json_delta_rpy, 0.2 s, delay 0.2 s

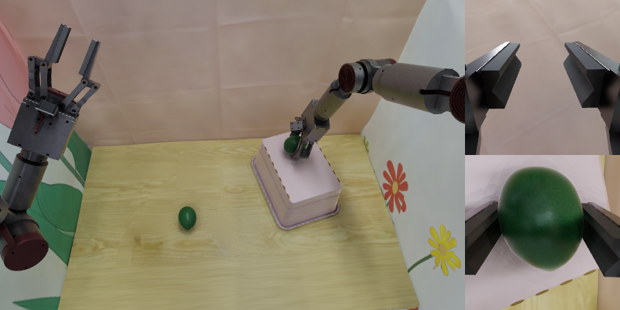R 568 -210 165, 20 15 -97, 97 -13 18, 57. L 491 238 647, 59 -51 63, -21 -84 -49, 36. Camera 13 43 993, 55 -6 -83, -11 -99 0

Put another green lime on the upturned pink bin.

{"right": {"position": {"x": -0.3, "y": -0.5, "z": -0.5}, "rotation": {"roll": -0.1, "pitch": 0.0, "yaw": 0.4}, "grip": 0.27}, "left": {"grip": 0.45}}
